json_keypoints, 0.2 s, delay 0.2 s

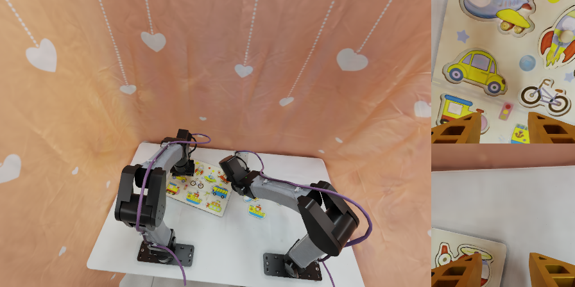R 337 -20 86, 73 -4 -68, -5 -100 2, 33. L 302 214 70, 13 0 -99, 10 -100 1, 33. Camera -109 62 811, 63 3 -78, 9 -100 3
{"right": {"points": [249.2, -14.8, 167.1, 338.5, 6.5, 85.4, 336.0, -46.8, 86.2]}, "left": {"points": [285.9, 214.1, 188.5, 304.3, 187.6, 69.9, 299.2, 240.5, 69.2]}}

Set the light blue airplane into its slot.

{"right": {"points": [233.6, -76.7, 203.6, 316.0, -62.4, 113.4, 308.2, -115.6, 113.9]}, "left": {"points": [277.2, 145.0, 191.2, 310.1, 117.7, 76.0, 309.3, 171.3, 75.5]}}
